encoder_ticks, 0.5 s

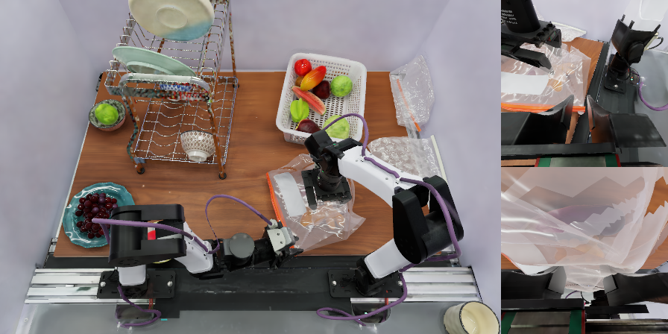R joints 25 88 55 -54 4 17, 208 -210 58, 7 -5 -100, 13 -99 6, 63. L joints -82 105 26 70 -10 -4, 88 -117 81, 31 -94 -15, -95 -32 4, 27. Camera -171 13 954, 49 -1 -87, 0 -100 1
2334,3053,2676,1431,2098,2246,63,1118,3238,2346,2842,1934,2008,27

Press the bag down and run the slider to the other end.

2333,3064,2670,1447,2089,2246,63,1118,3335,2345,2886,1941,2007,28
